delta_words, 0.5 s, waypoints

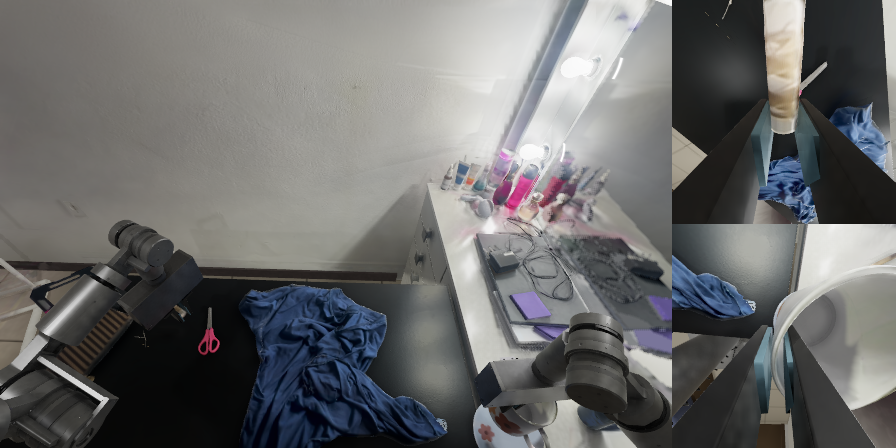R 322 648 174, 1 100 -1, 100 -1 8, 7. L -360 701 377, 1 100 1, 50 -1 87, 16. Base. Camera 821, 1 72 69, 100 -1 0

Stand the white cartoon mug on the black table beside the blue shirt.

R left 3 up 5 away 6 tipaway 0 close 7 L tipaway 0 close 16 B500500502
